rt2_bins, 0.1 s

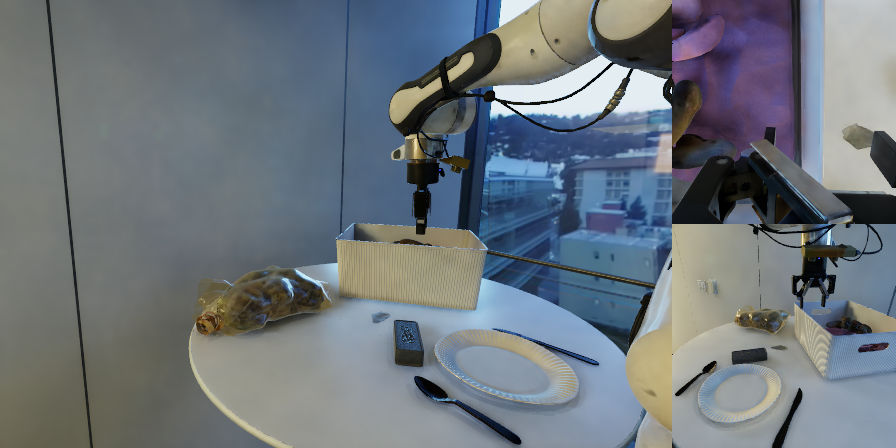R 503 -232 201, -2 -5 -100, -52 85 -3, 72. Camera 36 476 338, 73 -66 -15, -67 -75 3

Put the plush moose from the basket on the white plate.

0 144 112 126 128 127 136 18
